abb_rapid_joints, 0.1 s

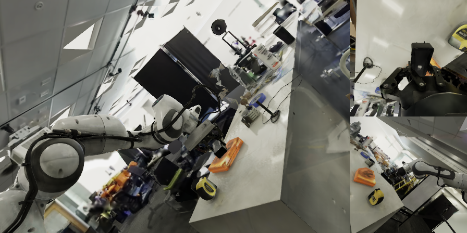R joints 2 31 14 -95 2 141 -32, 722 207 116, 23 20 -95, -69 73 -1, 49. Camera 200 -521 405, 56 83 -6, 53 -41 -74
MoveAbsJ [2.3,31.2,13.8,-94.9,1.8,141.0,-32.2], vmax, fine, tool0;
g_MoveTo 48.8;

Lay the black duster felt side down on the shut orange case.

MoveAbsJ [15.2,45.4,6.4,-70.7,-3.3,133.7,-6.5], vmax, fine, tool0;
g_MoveTo 8.5;
